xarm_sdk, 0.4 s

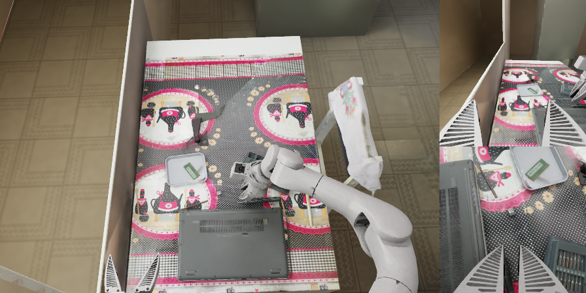R 550 -64 47, 11 27 -96, 98 -20 6, 25. L 289 256 234, 94 0 -35, 0 -100 2, 119. Camera 36 6 1309, 49 1 -87, -2 -100 -2
right.set_servo_cartesian([549.6, -63.9, 46.9, 176.7, -16.5, 79.2])
right.set_gripper_position(180)
left.set_servo_cartesian([288.8, 256.0, 234.1, 176.8, -69.6, 3.3])
left.set_gripper_position(844)

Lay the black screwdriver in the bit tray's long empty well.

right.set_servo_cartesian([536.7, -121.3, 58.3, 179.1, -7.0, 91.5])
right.set_gripper_position(177)
